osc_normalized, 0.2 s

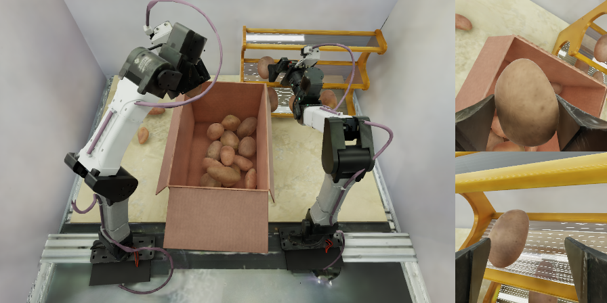R 571 -265 222, 98 18 3, 19 -95 -25, 88. L 386 55 355, 80 4 -60, 28 -91 32, 65. Camera -122 -17 859, 48 -4 -88, -6 -100 1

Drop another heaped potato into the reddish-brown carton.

[0.066, 0.126, -0.019, -0.175, -0.072, 0.008, -1.00, 0.012, -0.180, -0.206, -0.013, 0.019, 0.034, 0.45]
